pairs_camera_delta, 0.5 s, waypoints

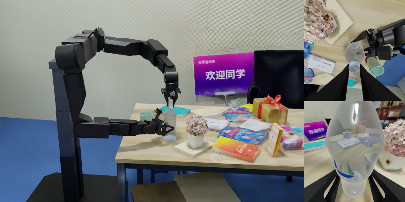R 98 144 1929, 87 1 50, 48 30 -83, 61. L 104 24 1888, 1 93 36, -100 3 -5, 26. Camera 882, 0 -94 -34

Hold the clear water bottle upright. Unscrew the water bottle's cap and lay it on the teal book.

R: position x=-1 y=-2 z=+3 rotation rx=+0.2 ry=-0.6 rz=-0.2 grip=-12 | L: position x=-2 y=-3 z=+4 rotation rx=-1.1 ry=-46.8 rz=-17.1 grip=-12
